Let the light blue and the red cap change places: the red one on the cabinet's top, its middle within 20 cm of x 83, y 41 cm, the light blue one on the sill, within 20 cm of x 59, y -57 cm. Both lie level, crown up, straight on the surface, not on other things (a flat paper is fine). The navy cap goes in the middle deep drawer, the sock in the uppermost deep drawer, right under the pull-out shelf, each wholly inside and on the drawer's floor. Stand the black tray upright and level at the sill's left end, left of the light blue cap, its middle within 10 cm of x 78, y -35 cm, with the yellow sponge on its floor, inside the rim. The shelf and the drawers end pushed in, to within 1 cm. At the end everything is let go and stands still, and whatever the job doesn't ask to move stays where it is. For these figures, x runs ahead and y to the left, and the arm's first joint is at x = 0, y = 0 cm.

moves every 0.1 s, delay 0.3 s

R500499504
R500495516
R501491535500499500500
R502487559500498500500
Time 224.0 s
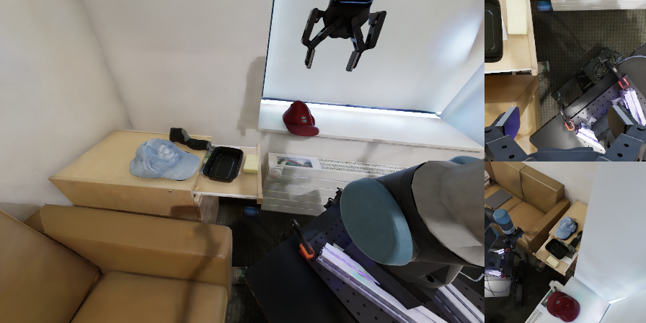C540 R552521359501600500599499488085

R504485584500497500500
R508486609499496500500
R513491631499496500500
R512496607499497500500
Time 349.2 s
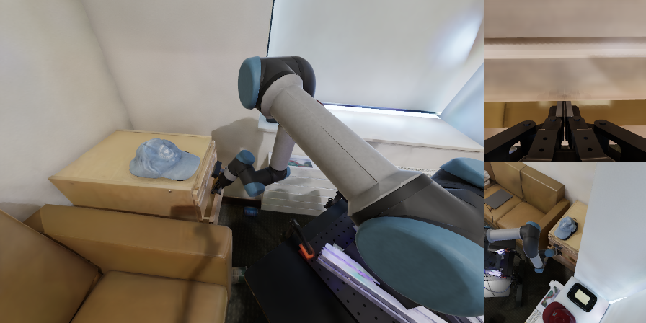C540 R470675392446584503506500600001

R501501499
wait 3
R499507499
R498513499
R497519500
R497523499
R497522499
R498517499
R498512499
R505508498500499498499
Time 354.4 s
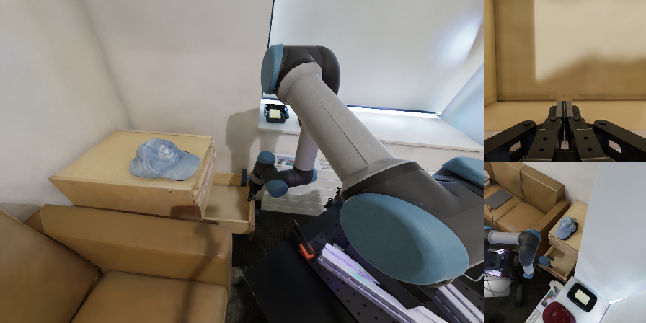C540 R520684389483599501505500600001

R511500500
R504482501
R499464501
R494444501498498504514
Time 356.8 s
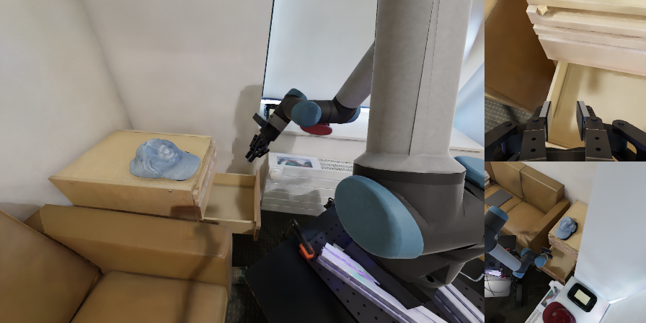C540 R513612387446581476478515596026

hold
hold
hold
R499501498
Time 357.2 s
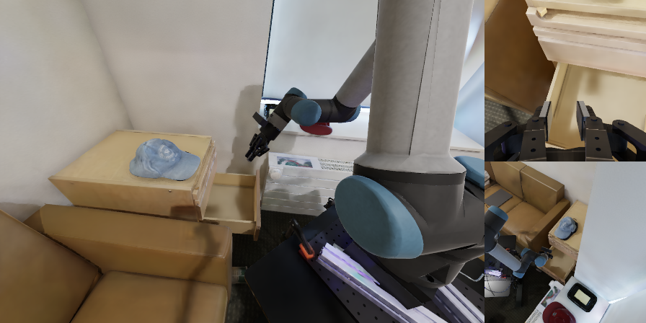C540 R512611387446581475478515596026

R493500492496500502500
R485498483492500506500
R475496471486500510500
R466492461480501515500
R457487452474503518500
R450481447469505522500
R445474446464508524500
R442468449460511525500
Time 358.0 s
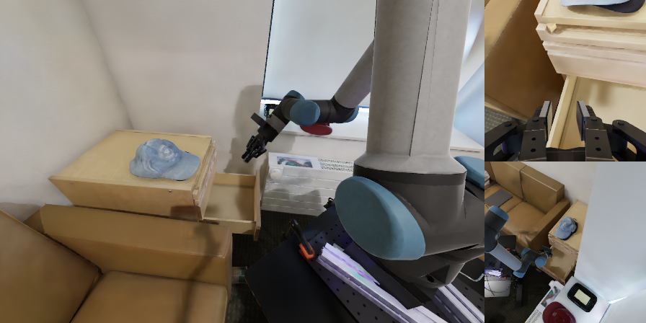C540 R507610382440574469477522595026

R442463455457515525500
R443461465455519524500
R445462477453523522500
R448467490453527519500
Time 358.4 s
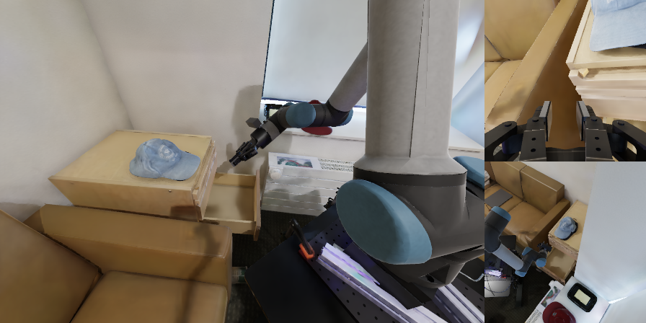C540 R495604369426550455476543587026

R453476503453531515500
R459487514453533510500
R466500523454535506500
R473514528456536501500
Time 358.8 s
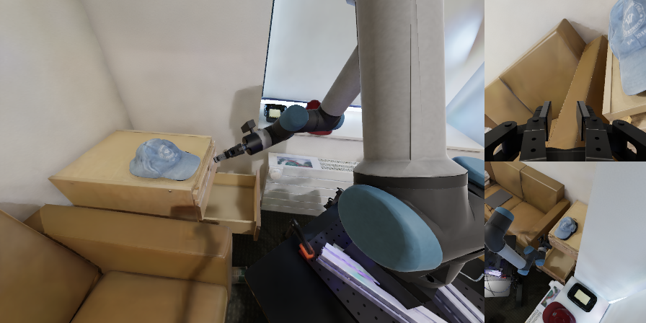C540 R481594362411516456479569569026

R481528530459535496500
R488539529462534492500
R495548526466532488500
R500552522470529486500
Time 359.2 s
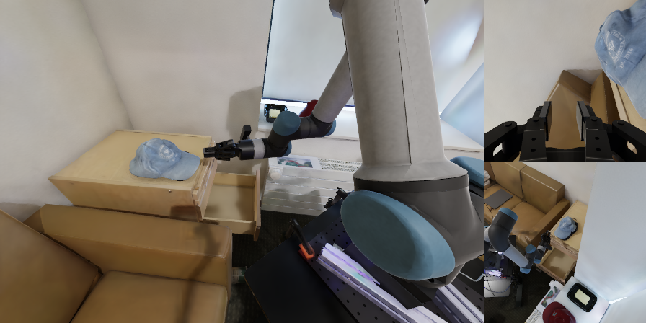C540 R472591367402497481489590543026

R505553516474525486500
R508549511478521486500
R508542507483517488500
R507533503487512491500
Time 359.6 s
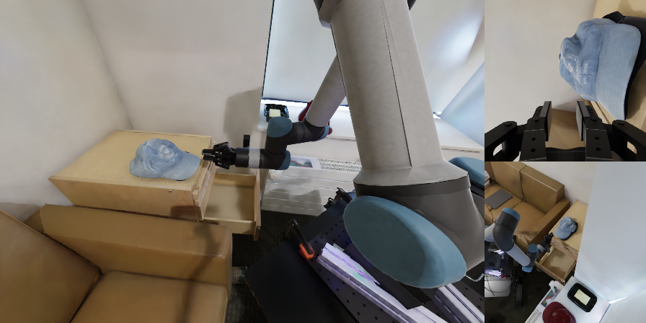C540 R470599373400502505503598518026

R505522501492507494500
R503514499495504496500
R502509498497502498500
R501506498
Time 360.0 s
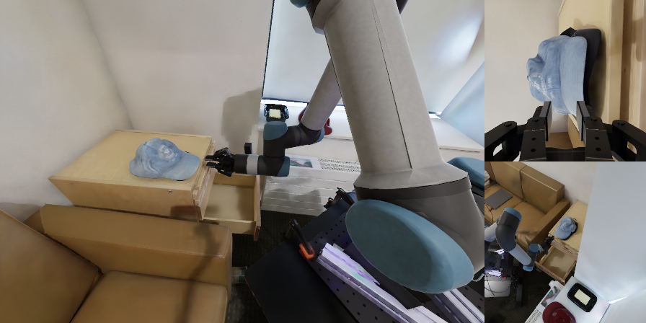C540 R471610377404516522516599499026

R501505498
R500504497
R500503497
R500502498
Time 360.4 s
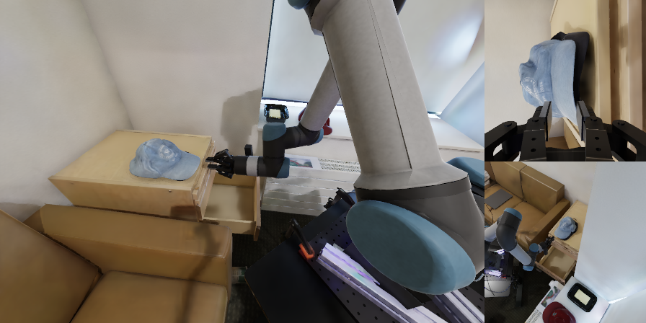C540 R472612377405518524518598496026

R500501498
hold
hold
hold
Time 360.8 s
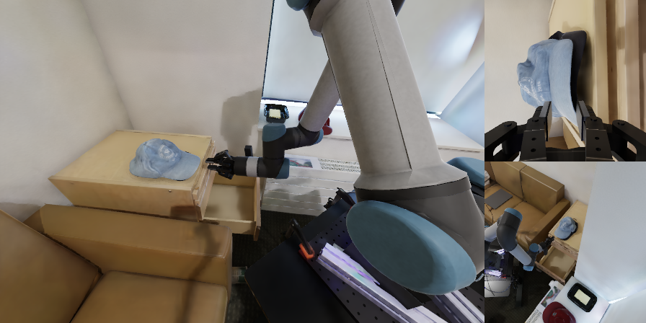C540 R472613377405519524518598495026

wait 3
R495501503
R489503505
R485504506
R482505507
R481505507
R482505507
R484505506
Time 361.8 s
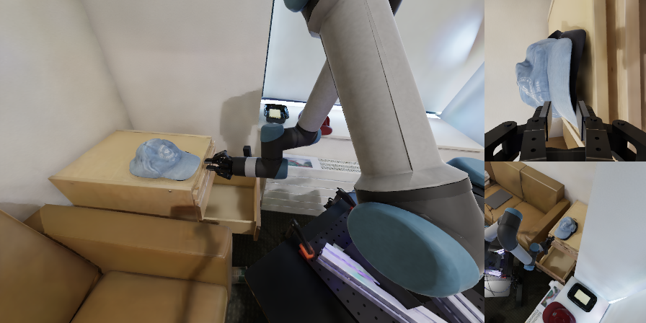C540 R470614377405519524518598495026

R486504505
R487504504
R488503504
R488503504
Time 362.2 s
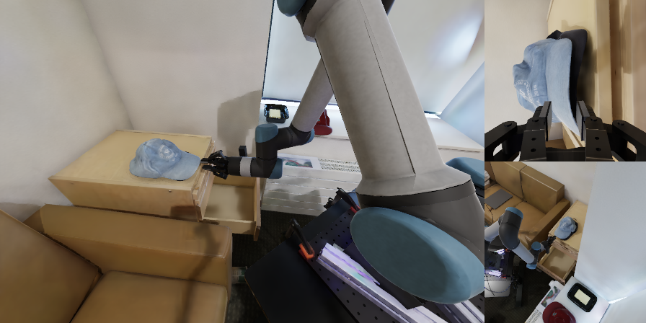C540 R466615378405519524518598495026

R489503504
R490502504
R491502503
R492502503
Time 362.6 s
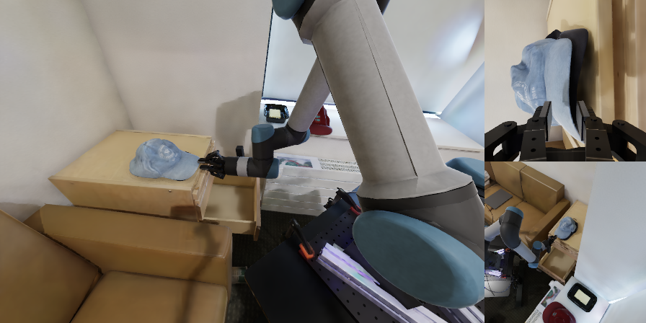C540 R463616379405519524518598495026

R493502503
R494502503
R494502503
R494502502
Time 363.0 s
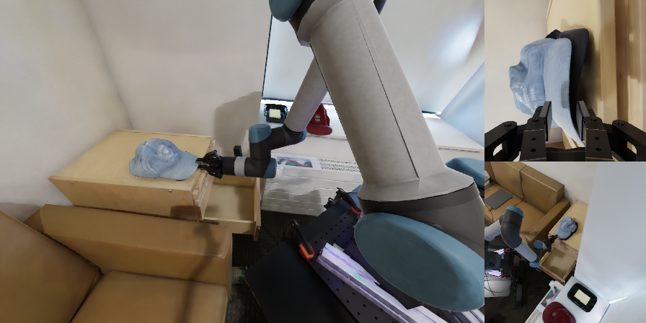C540 R461616380405519524518598495026

R495501502
R495501502
R495501502
R495501502
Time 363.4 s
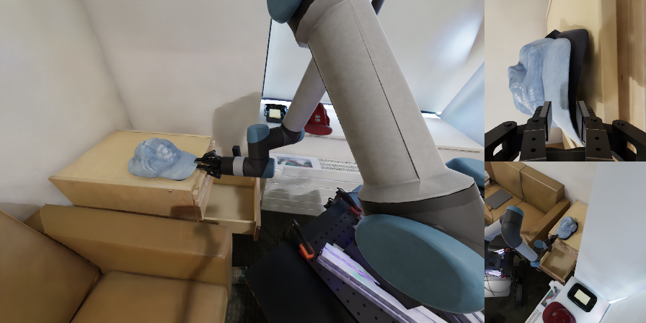C540 R460617380405519524518598495026

R495501502
R496501502
R496501502
R496502502
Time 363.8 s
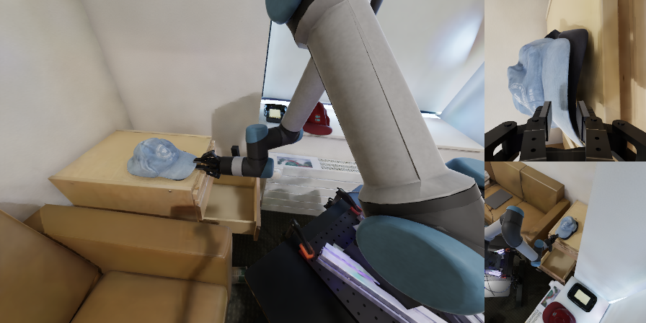C540 R458617380405519524518598495026

R496502502
R496502502
R497501502
R498501501
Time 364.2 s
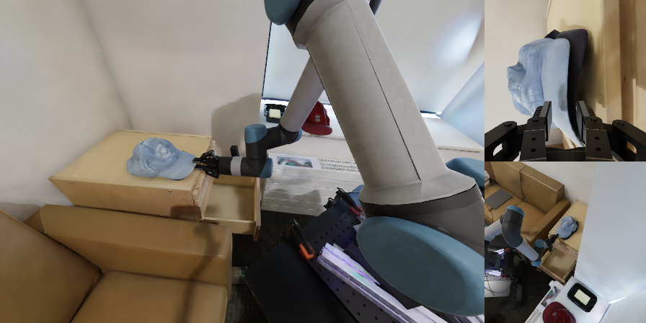C540 R458617380405519524518598495026

R498500501500500500475
R499500501500500500475
R499500501500500500475
hold
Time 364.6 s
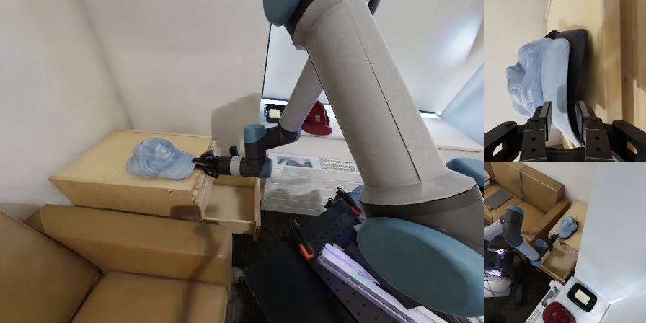C540 R457617381405519524518598495026

R500500500500500500484
R500500500500500500490
R500500500500500500492
R500500500500500500493
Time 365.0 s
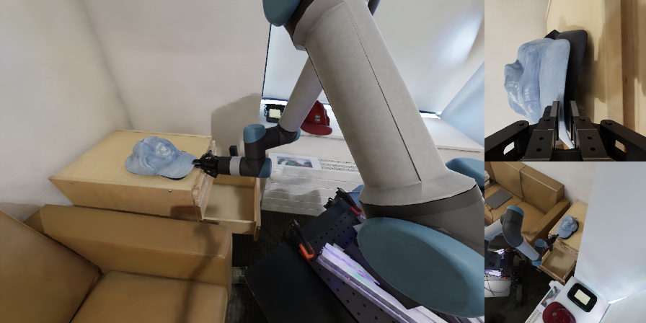C540 R457617381405519524518598495009

R500500500500500500493
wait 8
R506500499
R512500499
R518499499
R522498499
R524497499
R525496499
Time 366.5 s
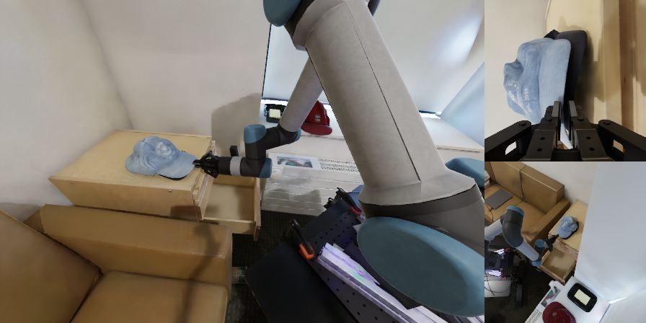C540 R458617381405519524518598495007

R525496499
R525496499
R520496500
R521477500
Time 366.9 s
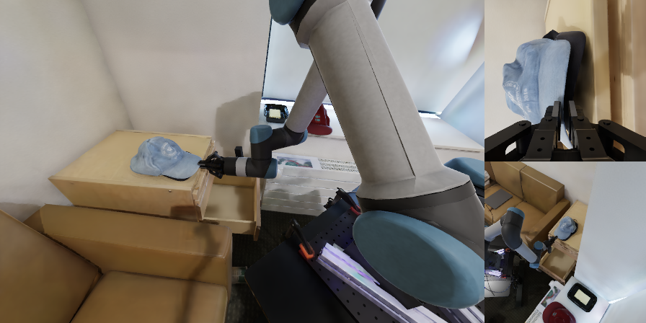C540 R463618380405519523518598495007

R523457500
R519434500
R514417500
R508406500
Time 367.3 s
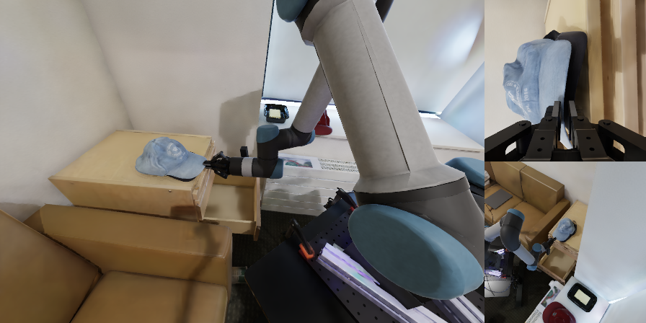C540 R468616380405519523518598494007

R504425500
R502422499
R502419499
R501411500
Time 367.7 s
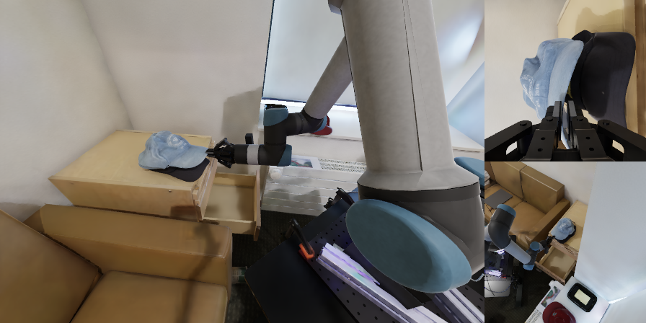C540 R472599380405519524518598494006

R501428500
R508425502501502500495
R515423503501505499495
R534424508502513499495
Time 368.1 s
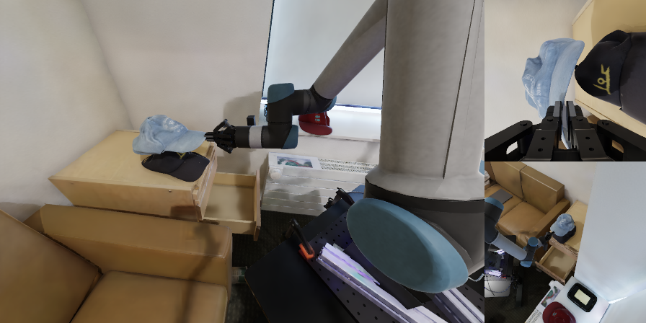C540 R472581380405519524518598494005

R551426512502520498495
R545445510502518498495
R555449512501522498495
R561451512501524498495
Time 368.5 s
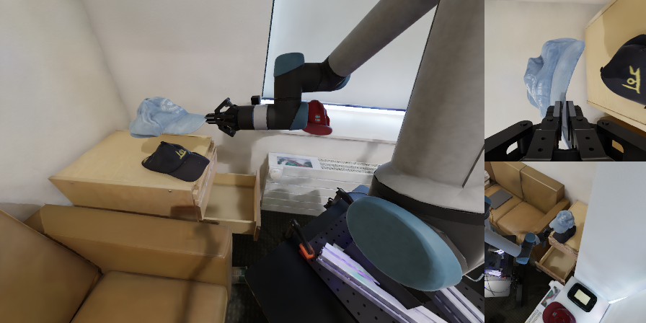C540 R476563381406520528519598493005

R570447514501527498495
R557458511501522498495
R560456512501524498495
R564454512501525498495
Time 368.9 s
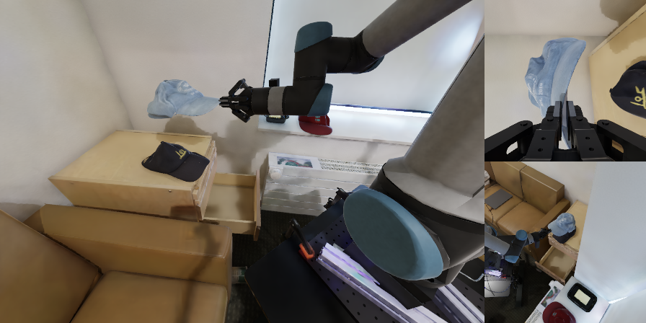C540 R488550384413521544519598491005

R571449514501528498495
R557459511501522498495
R561456511501524498495
R564454511501525498495
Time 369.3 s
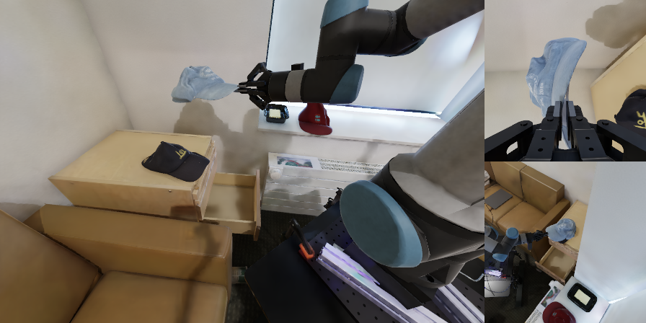C540 R503540388424523561519597487005

R571449513501528497495
R557458510501522498495
R561455511502524498495
R564452512502525498495
